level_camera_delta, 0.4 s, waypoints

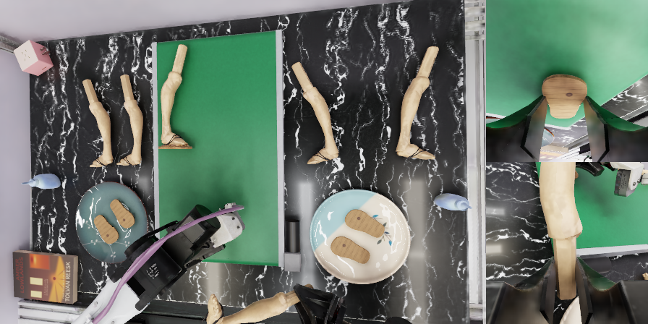R -13 596 -275, -92 22 31, 19 -43 88, 21. L -256 651 -187, -1 100 -2, 50 -1 -87, 42. Camera 705, -20 98 -1, 98 20 0

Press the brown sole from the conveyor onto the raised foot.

R500500500500500500479 L503445499497493493458
